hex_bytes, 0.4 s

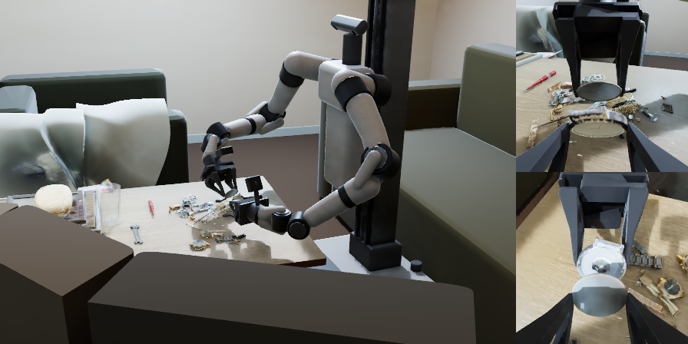R -90 711 1770, 47 57 -67, -82 0 -57, 43. L -59 728 1723, -55 2 84, 84 0 55, 47. Camera 819, 0 34 94, 100 0 0

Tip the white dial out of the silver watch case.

6BC70E9A2774544880A4E70C8505DA6FA6BB80FB45
